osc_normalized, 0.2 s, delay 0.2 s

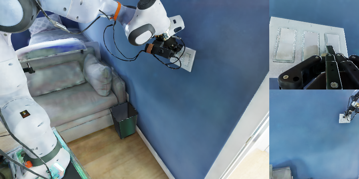R 708 -174 412, 71 -3 -70, 5 100 1, 0. Camera 36 -523 658, 59 59 -56, 70 -72 -2

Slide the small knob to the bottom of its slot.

[-0.003, 0.000, -0.032, 0.000, 0.000, 0.000, 0.99]
